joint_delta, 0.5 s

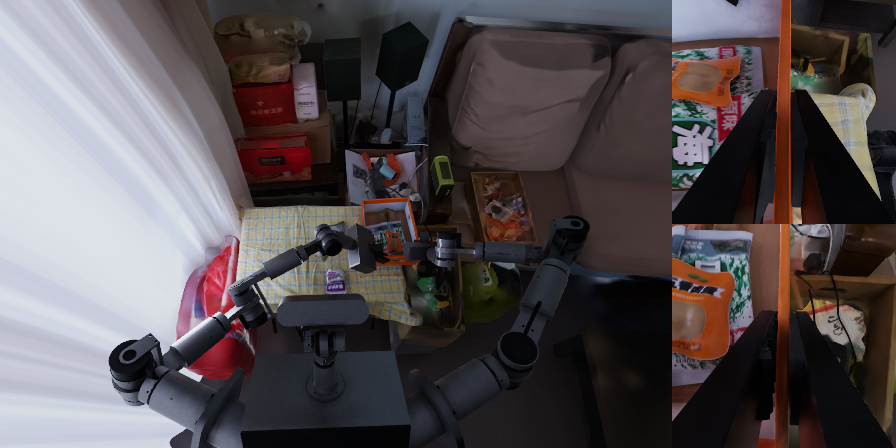R joints 23 26 -1 -115 42 73 87, 475 -328 119, 58 1 -81, 1 -100 0, 7. L joints -15 105 -45 -35 -59 56 30, 425 -202 118, 1 -69 -72, -100 -2 1, 6. Camera -88 -15 1307, 48 -2 -88, -4 -100 0

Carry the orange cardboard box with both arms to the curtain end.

R546676504560528588542493 L610333502172546593384495
